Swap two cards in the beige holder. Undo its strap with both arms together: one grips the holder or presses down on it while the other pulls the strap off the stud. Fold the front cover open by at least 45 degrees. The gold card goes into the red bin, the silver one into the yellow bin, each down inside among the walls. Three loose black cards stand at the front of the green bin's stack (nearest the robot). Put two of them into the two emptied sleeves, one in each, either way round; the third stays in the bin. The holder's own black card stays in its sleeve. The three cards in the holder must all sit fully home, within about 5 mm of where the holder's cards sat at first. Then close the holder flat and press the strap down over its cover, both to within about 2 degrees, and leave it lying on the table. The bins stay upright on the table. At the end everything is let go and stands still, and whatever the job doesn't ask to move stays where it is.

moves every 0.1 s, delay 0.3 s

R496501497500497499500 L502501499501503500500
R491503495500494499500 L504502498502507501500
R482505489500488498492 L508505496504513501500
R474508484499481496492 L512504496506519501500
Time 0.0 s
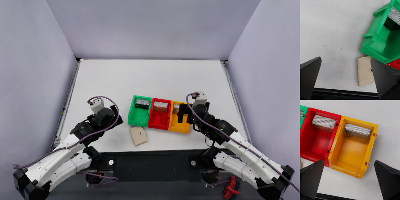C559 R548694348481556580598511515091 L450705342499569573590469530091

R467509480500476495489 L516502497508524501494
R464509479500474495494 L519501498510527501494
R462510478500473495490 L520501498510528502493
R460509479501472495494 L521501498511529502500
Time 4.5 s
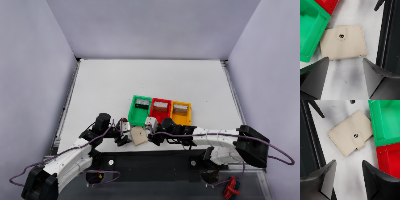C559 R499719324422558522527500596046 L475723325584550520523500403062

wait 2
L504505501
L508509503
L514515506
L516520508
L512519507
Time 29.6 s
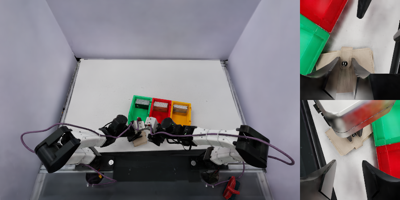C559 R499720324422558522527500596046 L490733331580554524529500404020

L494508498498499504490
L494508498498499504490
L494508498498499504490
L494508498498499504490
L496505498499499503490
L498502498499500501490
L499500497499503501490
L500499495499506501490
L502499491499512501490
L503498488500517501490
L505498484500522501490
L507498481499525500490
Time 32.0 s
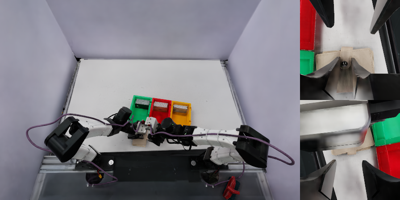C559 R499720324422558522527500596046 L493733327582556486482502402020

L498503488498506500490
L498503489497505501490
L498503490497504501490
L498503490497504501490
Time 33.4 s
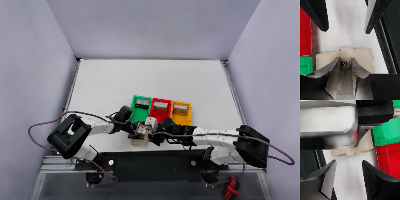C559 R499720324422558522527500596046 L493733326582555482477502403020

L499496491497503501490
L499496491497503501490
L499496492497502500490
L500496494
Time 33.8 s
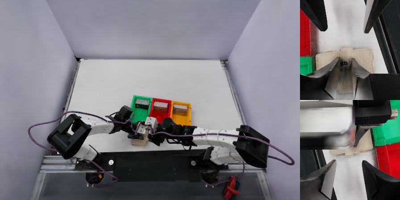C559 R499720324422558522527500596046 L493733325581555481476502403020

L501497496
L502497497
L503497498
L503497498
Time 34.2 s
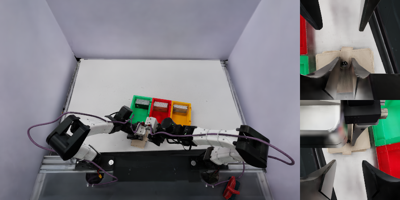C559 R499720324422558522527500596046 L492732324580556480474501403020

L503497498
L503497498
L503497499
L503498499
L502498500
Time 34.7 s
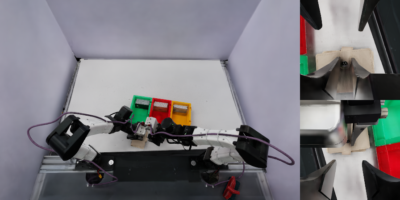C559 R499720324422558522527500596046 L492732324580556479475500403020

L502498502
L502499503
L501499503
L501499503
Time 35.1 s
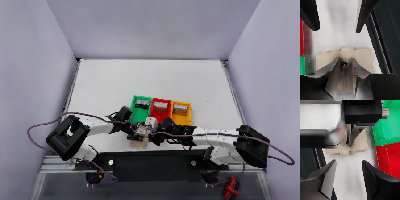C559 R499720324422558522527500596046 L492732323580555478475498403020

L501499503
L501499503502500499521
L501499503502500499521
L501499503502500499518
L501499504
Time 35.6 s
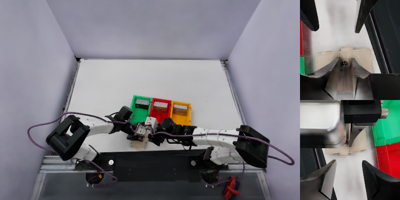C559 R499720324422558522527500596046 L492732323580555477474497403022

L501499504
L501500504
L501499504
L501496504
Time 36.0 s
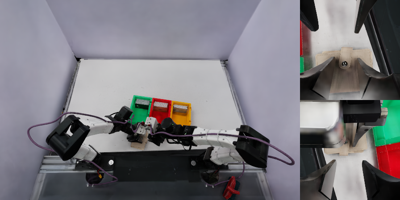C559 R499720324422558522527500596046 L492732323580555477474497403040

L501492503
L499488503
L497485503
L491486504501499497505
L484490504500498496505
R495504500 L477495504498497494508
R489507501 L473498500497497493505
R484511501 L474502494496498494506
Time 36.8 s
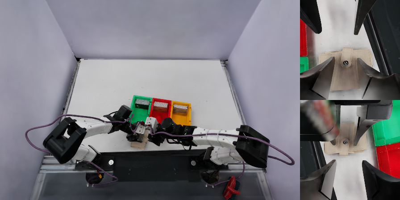C559 R499720324422558522527500596046 L491729324581554478474500403042

R480511501 L479502491496500495500
R478505502 L485501490496501496500
R479498504502501504500 L489500490497501497500
R479494505502501505500 L492501490496501498500
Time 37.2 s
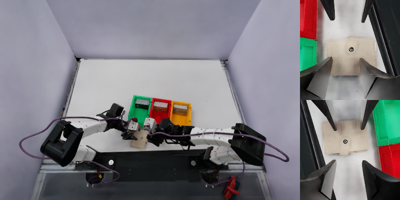C559 R499724324423561521526500596046 L484728327586549483480501402050

R480494504502501504500 L494502490496501499500
R481496503502501504500 L495502491496501500500
R482498502502501503500 L495503492496500500500
R483498503502501503500 L495503493496500500500
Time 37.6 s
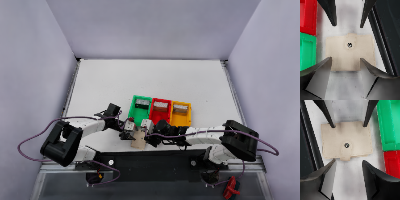C559 R496727324424561521526500596046 L482727327587546482479502402051

R485497503501501503500 L496502494497499500500
R487494503501501504500 L497502494
R489493502501500504500 L499502496
R490493502501500503500
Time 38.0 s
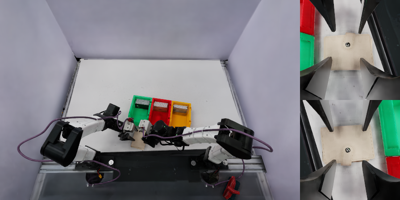C559 R493728324424561521527500596046 L481727326587545481479501402051

R490494502501500503500
R491494501
R492496501 L501499501
R495497500
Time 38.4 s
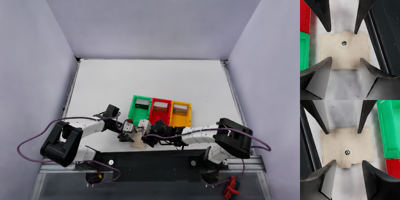C559 R492728325423561522527500596046 L481728324587545481479499402051

R497499500
hold
hold
hold
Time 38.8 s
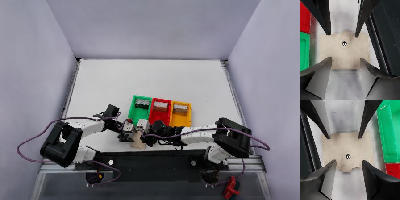C559 R490727325422559522527500596046 L481728324587545481479499402051

hold
hold
hold
hold
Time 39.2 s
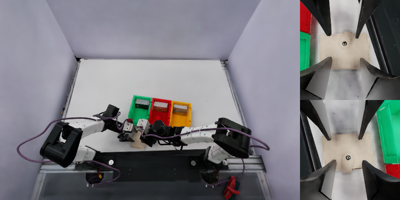C559 R490727325422559522527500596046 L481728325587545481479499402051

R499503500 L501504500500500498500
R496506500 L501508500499500496500
R495509500 L502512500499500495500
R493509500 L503513501498500494500
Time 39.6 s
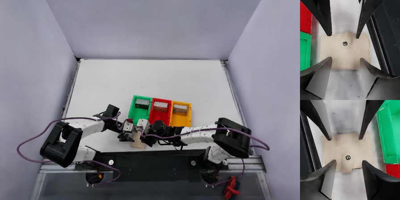C559 R490727325422559522527500596046 L481728325588545481479500402051

R493507500 L502511503500499495500
R493505501 L502508505501499497500
R495504501 L502507506502499499500
R497503501 L500509505501499502500
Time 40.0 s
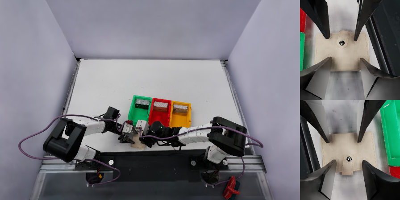C559 R489730324423560521527500596046 L481732323589541480479498402051

R498503501 L499512503500499504500
R499503500 L497516502501499507500
R501505500 L496517502501499509500
R502506499 L495520503501498511500
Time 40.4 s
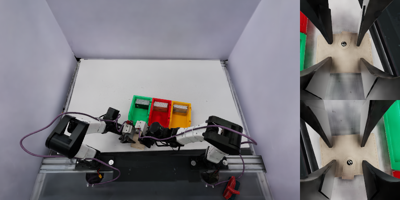C559 R487732325422559522527500596046 L482732324590539480479500402051

R503505499 L494520502501498511500
R504505499 L494520503501498511500
R504504499 L494519502501498511500
R504504498 L494519502501498511500
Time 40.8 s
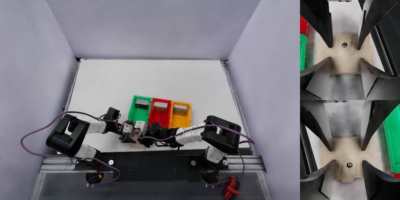C559 R486732325422558522527500596046 L483732324590538480478500402051

R504504498 L494519502501498511500
R504504499 L494520502501498511500
R504504498 L493520502501498511500
R504504498 L493520502501498511500
R504504499 L493520502501498511500
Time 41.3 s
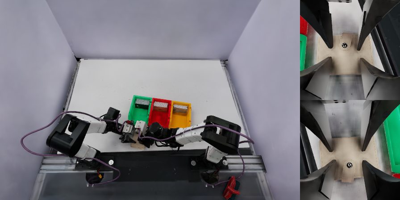C559 R486732325422558522527500596046 L483732324590538480478500402051

R504504499 L492519502501498511500
R503504499 L492520502501498511500
R503504499 L492519502501498511500
R503504499 L492519502501498511500
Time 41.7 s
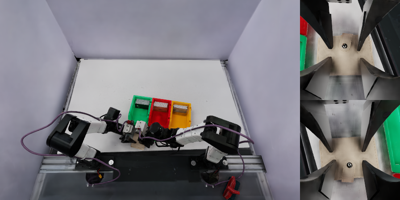C559 R487732325421557522527500596046 L483732324590538480478500402051

R503504499 L492519502501498511500
R503504499 L492519502501498511500
R503504499 L492519502501498511500
R503504499 L492519502501498511500
R503504499 L492519502501498511500
R503504499 L492519502501498511500
R503504499 L492519502501498511500
R503504499 L492519502501498511500
R503503499 L492519502501498511500
R503503499 L492519502501498511500
R503504499 L492519502501498511500
R503503499 L492519502501498511500
R503504499 L491523503501497511500
R504505499 L490527503501497512500
R505506499 L489530503501497512500
R505506498 L488533503501496514500
R505506498 L486535503501496515500
R505506499 L484538504501495517500
R505506499 L482541504502494518500
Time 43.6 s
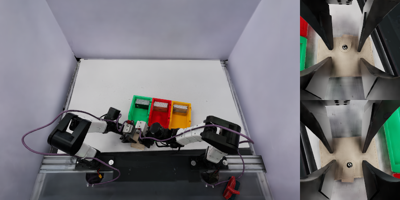C559 R487732325421556523527500596046 L484732324591535479477500403051

R505506499499500497500 L481543504502494519500
R505506499499500497492 L480543503502494520500
R505506499499500497492 L480543503502493521500
R504505499500500498484 L479543503503493522500
